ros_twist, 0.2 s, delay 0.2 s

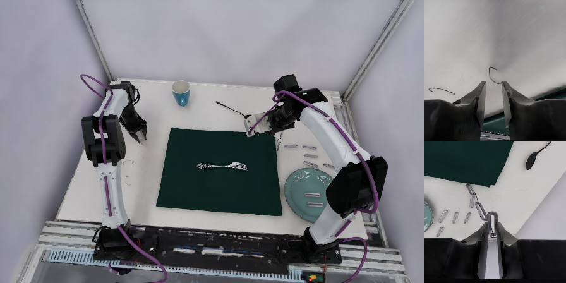R 386 -206 203, 32 18 -93, 87 32 36, 12. L 436 326 27, -1 0 -100, 65 -76 -1, 24. Camera -162 28 930, 55 0 -84, 1 -100 1

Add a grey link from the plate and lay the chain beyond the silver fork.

right_twist: {linear: {x: 0.003, y: 0.103, z: -0.023}, angular: {x: -0.01, y: 0.00, z: 0.01}}
right_gripper: {position: 0.005}
left_twist: {linear: {x: 0.000, y: 0.000, z: 0.000}, angular: {x: 0.00, y: 0.00, z: 0.00}}
left_gripper: {position: 0.024}
